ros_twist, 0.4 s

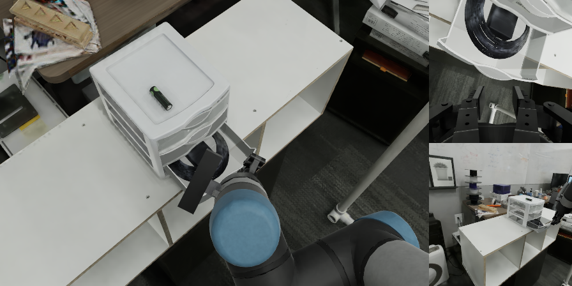R 483 -67 100, 36 -37 -86, 28 -84 47, 32. Camera 316 141 785, 34 -30 -89, -65 -76 1

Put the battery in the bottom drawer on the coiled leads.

twist: {linear: {x: 0.015, y: 0.003, z: 0.058}, angular: {x: 0.25, y: 0.07, z: -0.18}}
gripper: {position: 0.032}
